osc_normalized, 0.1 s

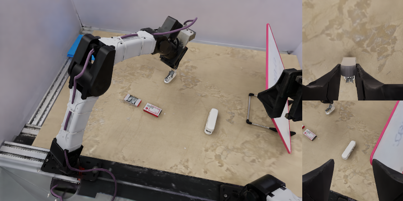R 175 -229 359, 85 30 -43, 34 -94 0, 62. L 482 9 83, 52 -38 -76, -57 -82 3, 22. Camera -123 1 711, 54 10 -84, 18 -98 0

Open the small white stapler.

[0.000, 0.000, 0.000, 0.000, 0.000, 0.000, -0.40, -0.001, 0.001, -0.002, 0.000, 0.000, 0.000, 0.65]
